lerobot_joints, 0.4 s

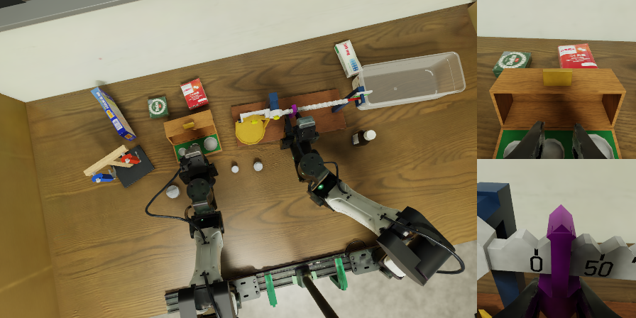R joints 33 114 55 50 33 3, 488 -53 164, 99 -2 -16, -2 -100 2, 24. L joints -3 101 38 42 -5 -3, 458 247 120, 93 6 -37, 6 -100 0, 17. Camera 330 135 935, 9 -1 -100, -22 -97 -1
{"right_j1.pos": 32.5, "right_j2.pos": 114.4, "right_j3.pos": 54.6, "right_j4.pos": 50.4, "right_j5.pos": 32.8, "right_j6.pos": 3.0, "right_grip.pos": 25, "left_j1.pos": -2.9, "left_j2.pos": 100.6, "left_j3.pos": 37.5, "left_j4.pos": 41.5, "left_j5.pos": -5.3, "left_j6.pos": -3.1, "left_grip.pos": 18}

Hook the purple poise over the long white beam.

{"right_j1.pos": 31.5, "right_j2.pos": 111.8, "right_j3.pos": 52.4, "right_j4.pos": 51.0, "right_j5.pos": 33.6, "right_j6.pos": 3.5, "right_grip.pos": 0, "left_j1.pos": -2.9, "left_j2.pos": 100.6, "left_j3.pos": 37.5, "left_j4.pos": 41.5, "left_j5.pos": -5.3, "left_j6.pos": -3.1, "left_grip.pos": 18}
